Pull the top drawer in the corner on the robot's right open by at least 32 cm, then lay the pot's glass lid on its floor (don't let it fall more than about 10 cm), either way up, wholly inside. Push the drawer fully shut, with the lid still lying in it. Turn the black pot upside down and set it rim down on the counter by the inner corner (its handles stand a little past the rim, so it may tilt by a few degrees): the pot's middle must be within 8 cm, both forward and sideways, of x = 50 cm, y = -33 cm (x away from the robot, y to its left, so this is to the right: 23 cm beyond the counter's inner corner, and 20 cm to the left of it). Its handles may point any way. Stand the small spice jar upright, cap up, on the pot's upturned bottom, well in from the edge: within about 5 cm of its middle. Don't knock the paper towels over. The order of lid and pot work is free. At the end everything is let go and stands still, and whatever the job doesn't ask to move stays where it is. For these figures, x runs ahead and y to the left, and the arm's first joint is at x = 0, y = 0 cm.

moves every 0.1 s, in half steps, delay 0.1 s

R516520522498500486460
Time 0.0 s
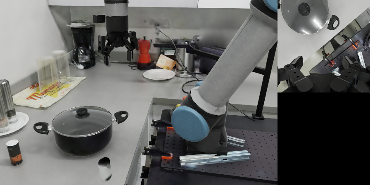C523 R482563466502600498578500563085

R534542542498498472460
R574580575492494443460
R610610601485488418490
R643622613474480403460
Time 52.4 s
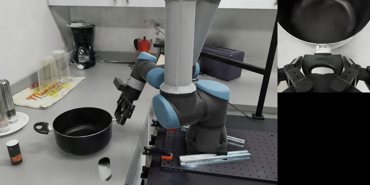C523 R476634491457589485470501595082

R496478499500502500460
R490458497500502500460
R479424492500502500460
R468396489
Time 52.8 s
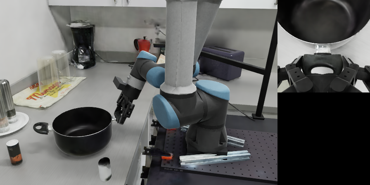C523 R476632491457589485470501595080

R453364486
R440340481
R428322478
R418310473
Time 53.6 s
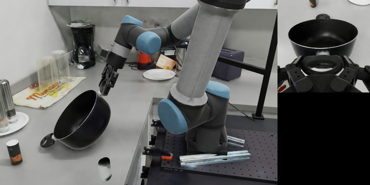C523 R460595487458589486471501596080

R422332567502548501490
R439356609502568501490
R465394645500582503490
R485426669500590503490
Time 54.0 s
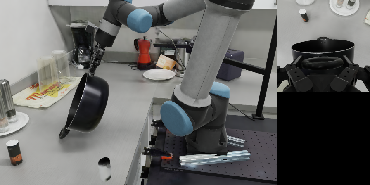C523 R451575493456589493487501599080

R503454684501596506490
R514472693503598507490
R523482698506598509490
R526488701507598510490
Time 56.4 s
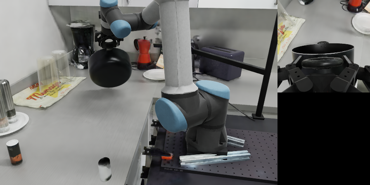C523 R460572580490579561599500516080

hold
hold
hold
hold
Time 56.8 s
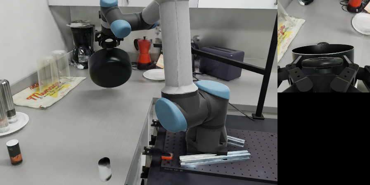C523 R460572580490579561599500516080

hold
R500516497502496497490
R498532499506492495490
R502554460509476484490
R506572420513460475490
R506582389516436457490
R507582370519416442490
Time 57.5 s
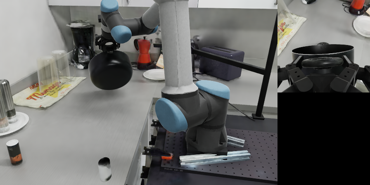C523 R460577577489577563597494524080

R503568379522398428490
R500554394525384417490
R495536415525378410490
R491524434526374405490
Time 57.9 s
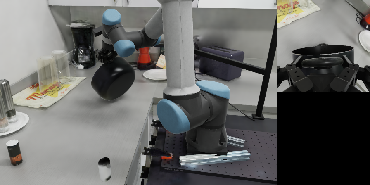C523 R461585563485575564575467557080

R488518445527374401490
R486516451528374399490
R488518452529376398490
R488520452530376396490
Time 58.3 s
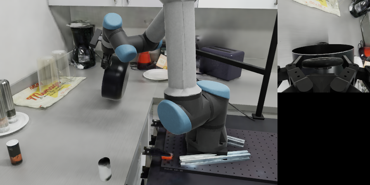C523 R459588557481575564519439577080

R489526450531378395490
R490530449533380393490
R491538447535382390490
R492548443536384388490
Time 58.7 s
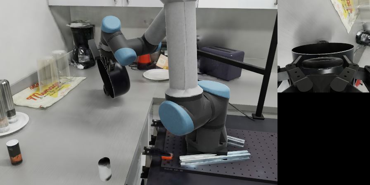C523 R458590551481574564453436561080

R493558438538390389490
R496570433538396389490
R501588427534410401490
R504602419530424413490
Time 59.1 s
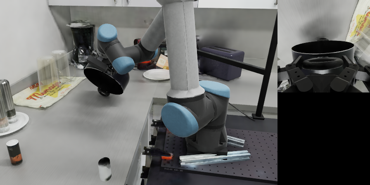C523 R456595545484571568410461519080

R510622414522444435490
R514636409517462453490
R517650411511476471490
R517660414506486482490
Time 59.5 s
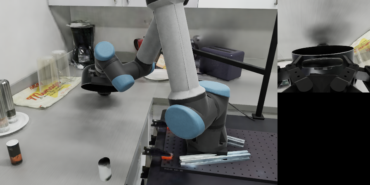C523 R457607536486567572401488491080

R516668423501490491490
R516672430501494496490
R514668443500494497490
R514662453
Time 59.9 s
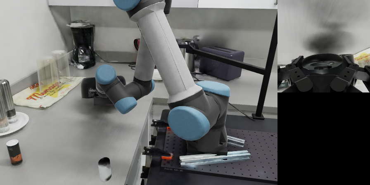C523 R458626527485566573401493486080

R513640465
R511622474
R508594481
R507572487
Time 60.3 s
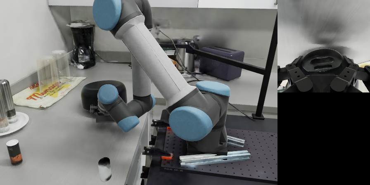C523 R459643523484566573401493485080

R506548492
R505532494
R503520495
R503514495
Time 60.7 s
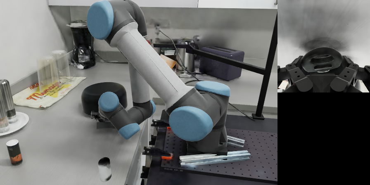C523 R459649522484566573401493485080

R503510495
R503508495
R503506495
R502504497
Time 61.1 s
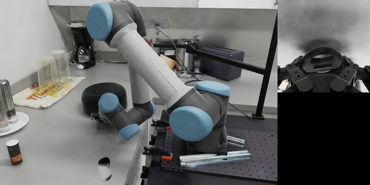C523 R459650522484567573401494485080

R502502497
hold
hold
R501500498500498500514
R500500500500498500505
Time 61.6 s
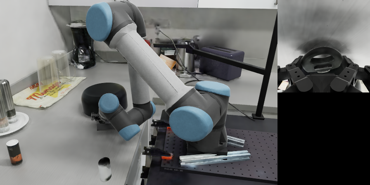C523 R459650522485567573401494485080

R501484488500498500505
R503468475499500502505
R494446457495502506505
R486430441492504514500
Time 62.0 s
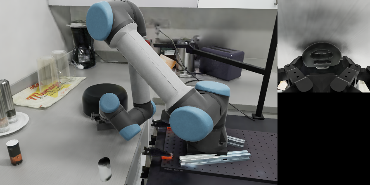C523 R460649520484567573401494484085

R451424418477514535500
R419424400462522556500
R380432382441534578500
R352442367424544593500
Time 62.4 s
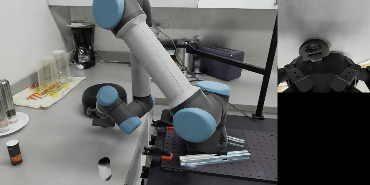C523 R455641512479570568402481490085

R336448355407554598500
R327448346394562599500
R327444339384568589500
R329440333377570582500
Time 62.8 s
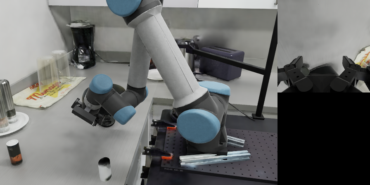C523 R436635495460579547419446522085

R336434328371572570500
R341430324366574559500
R347436319366578546500
R349442316367580535500
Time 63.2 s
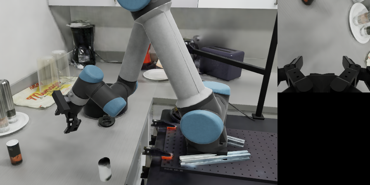C523 R417629475445581518451450571085

R370462338388570523500
R391482363409560514500
R424494406439540506500
R453500442463526503500
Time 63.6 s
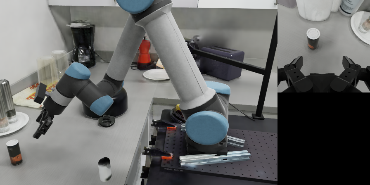C523 R401624455437578497481488597085

R473500469480514500500
R484500484490506500500
R490498493
R494498498
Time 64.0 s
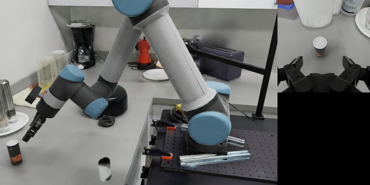C523 R397624450436577493489499599085

R496498499
hold
hold
hold
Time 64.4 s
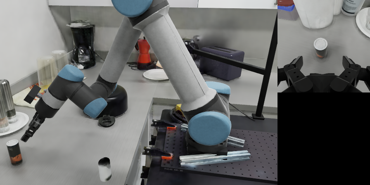C523 R396624449436577493489500599085

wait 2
R487518498500500500481
R474534496500500500481
R453562491500500500481
R434582485
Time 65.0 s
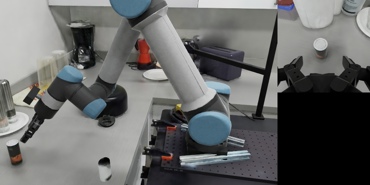C523 R395626449436577492489500599079

R428588483502500501493
R428588483
R439574486
R449562488
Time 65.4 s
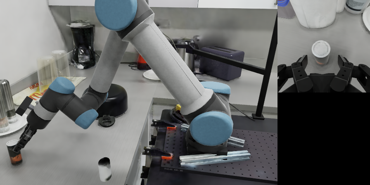C523 R387636447436577493489500599066

R466542493
R479526495
R488514496
R494506498
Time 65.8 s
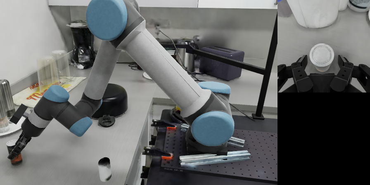C523 R382642446436577493488500599066

R496502499
hold
hold
hold
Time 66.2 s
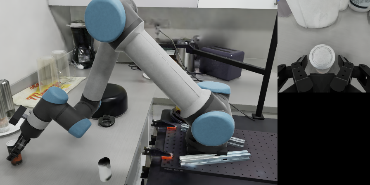C523 R381643446436577493489500599066

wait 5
R502498501500500500460
R502498501500500500460
R502498501500500500460
hold
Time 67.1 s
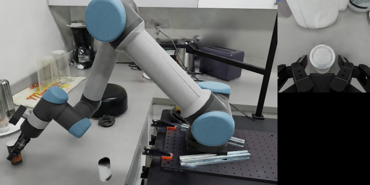C523 R382642446436577493489500599060

R504484501500500500460
R509468501500500500460
R518442503498500499463
R522422504500500500463
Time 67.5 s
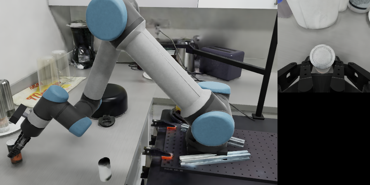C523 R382641446436577493489500599037

R534404522500504500463
R545390537500506500490
R560390575500512500490
R572394606500516500490
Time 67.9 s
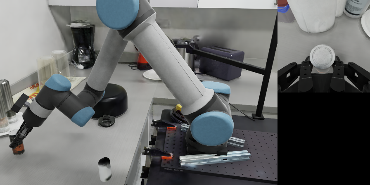C523 R386630448436577494490500599037

R585400639500522500490
R594404664500526500490
R603408679500530500490
R607410690500530500490
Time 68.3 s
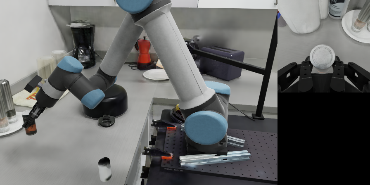C523 R395617464436577499498500600037

R613418696500532500490
R615424700500532500490
R618436703500532500490
R621444705500532500490
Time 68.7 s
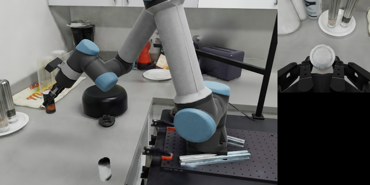C523 R408607487436577507511500599037

R623456706500532500490
R626466706500532500490
R623480699500532500490
R620490692500532500490
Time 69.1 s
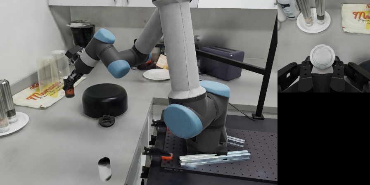C523 R423601512438577516524500597037

R614498680500530500490
R608502671500528500490
R601506658500524500490
R594506646500522500490
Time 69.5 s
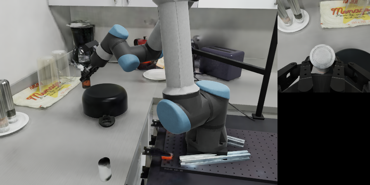C523 R436600534440577524537500593037

R583516631500520500490
R574524620500518500490
R557542595498514499490
R542556572500512500490
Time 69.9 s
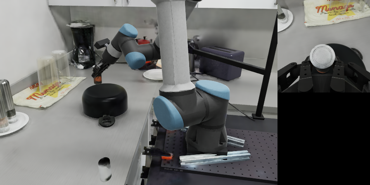C523 R447602550442577529544500590037

R525562547500508500490
R513566529
R507558517
R504552508
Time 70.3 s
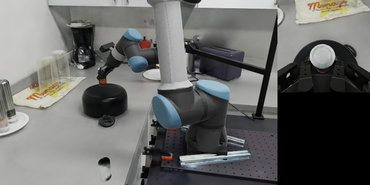C523 R451608557444577531548500588037

R502538504
R500526503
R499516502
R499510502
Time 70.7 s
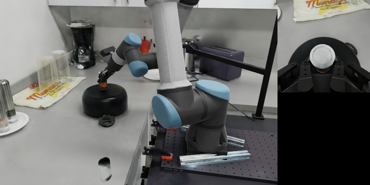C523 R451613557444576531548500588037

R500508500
R500506500
R500504500
hold
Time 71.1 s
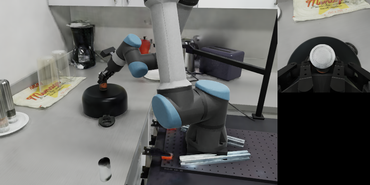C523 R451613558444577531548500588037

hold
hold
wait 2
R500500500500500500538
R500498500500500500538
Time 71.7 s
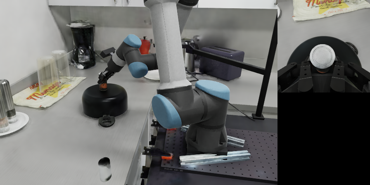C523 R451614558444577531548500588037

R500498500500500500538
R500498500500500500538
R511486495500500500533
R519474491500500500518
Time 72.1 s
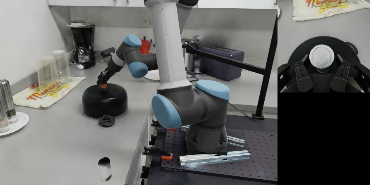C523 R451614557444577531548500588063

R538446481
R555420471
R563396464
R566378463
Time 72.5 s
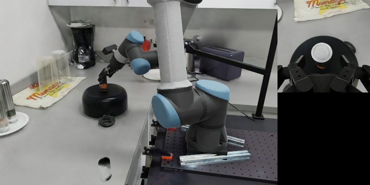C523 R455608556444577531548500587074

R556386466
R547396472
R531426481
R519452487
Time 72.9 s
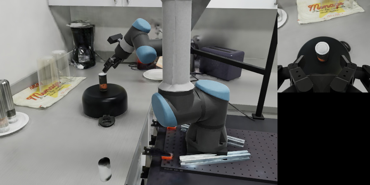C523 R462595552444577531548500587074

R510474493
R505488496
R504494498
hold
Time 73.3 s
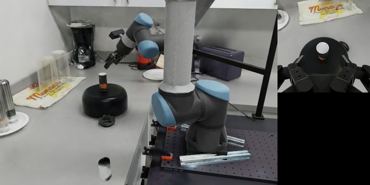C523 R464590551444577531548500587074

hold
hold
hold
hold
